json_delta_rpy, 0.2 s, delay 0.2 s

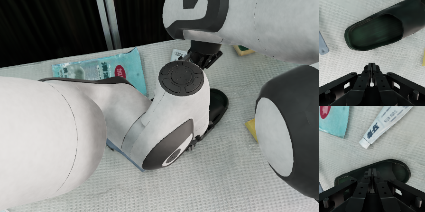R 579 -193 129, -11 18 -98, 29 -94 -21, 2. L 384 -135 123, 5 -13 -99, 28 -95 14, 1. Camera 100 -11 849, 48 -9 -87, -18 -98 0

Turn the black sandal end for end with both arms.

{"right": {"position": {"x": 3.1, "y": 0.6, "z": -4.5}, "rotation": {"roll": 0.2, "pitch": -0.1, "yaw": 1.1}, "grip": 0.01}, "left": {"position": {"x": 0.5, "y": -3.0, "z": -3.1}, "rotation": {"roll": -0.1, "pitch": 0.0, "yaw": 0.8}, "grip": 0.00}}
